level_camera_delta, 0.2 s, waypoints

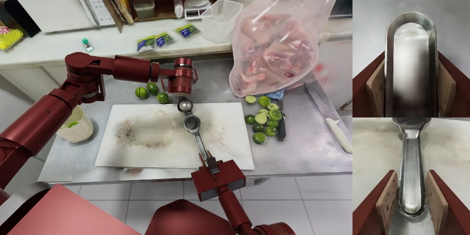R 51 583 208, -25 43 87, 96 0 28, 23. L -48 585 548, -14 86 49, 96 0 28, 27. Base. Head 25 58. Camera 611, -7 84 54, 100 9 0

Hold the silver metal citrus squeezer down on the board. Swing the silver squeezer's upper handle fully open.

R500498501502500500522 L502501497500500500519 E499499
